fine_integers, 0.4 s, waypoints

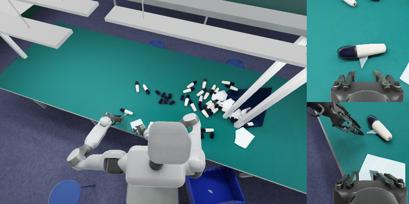R 390 205 37, 42 53 -73, 73 -68 -7, 29. L 501 334 32, 57 -30 -77, -47 -88 0, 43. Camera -115 21 1454, 49 0 -87, 3 -100 1
38960,20522,3676,-24307,-10146,-9070,2922,50141,33421,3176,27256,-6780,9882,4290

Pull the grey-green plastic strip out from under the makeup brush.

40470,22534,1602,-24267,-10123,-9062,3000,50131,33416,3164,27240,-6771,9895,4216
